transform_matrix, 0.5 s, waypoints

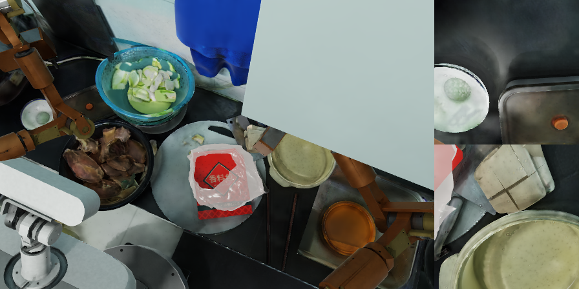R 514 -270 142, 6 13 -99, 97 -24 3, 83. L 433 461 153, 1 0 -100, 70 -72 1, 84. Camera 157 -257 1074, 28 12 -95, 40 -92 0
right matrix: 0.232 0.970 0.064 0.514 0.962 -0.239 0.134 -0.270 0.145 0.031 -0.989 0.142; gripper: 0.083
left matrix: 0.717 0.696 0.014 0.433 0.696 -0.718 0.001 0.461 0.011 0.009 -1.000 0.153; gripper: 0.084

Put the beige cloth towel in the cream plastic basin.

right matrix: 0.030 0.999 0.011 0.543 0.975 -0.032 0.221 -0.261 0.221 0.004 -0.975 0.130; gripper: 0.084
left matrix: 0.717 0.697 0.013 0.433 0.697 -0.717 0.000 0.461 0.010 0.009 -1.000 0.153
